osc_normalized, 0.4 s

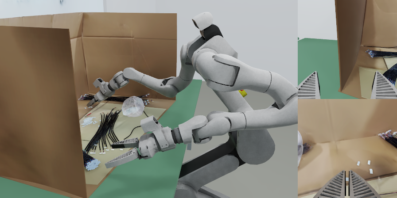R 640 -576 43, 70 -32 -64, -42 -91 -1, 7. L 352 258 176, 94 -1 -34, -1 -100 1, 119. Base. Camera 187 1138 718, 3 -94 -34, -100 -3 0

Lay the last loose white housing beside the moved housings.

[0.063, -0.223, -0.029, 0.000, 0.000, 0.000, 1.00, 0.000, 0.000, 0.000, 0.000, 0.000, 0.000, -0.98, 0.000, 0.000, 0.000]
